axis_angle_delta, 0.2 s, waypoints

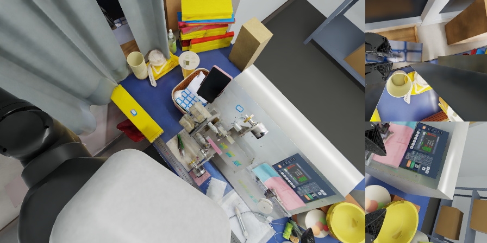R 378 -448 221, 76 30 -58, 39 -92 2, 92. L 315 608 273, 35 -8 -93, -25 -97 -1, 8. Camera 174 23 857, 15 18 -97, 76 -65 0

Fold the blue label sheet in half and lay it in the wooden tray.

left position: 1.1 -0.5 -2.1; rotation: -0.06 0.00 1.00 7.5; gripper: 0.0
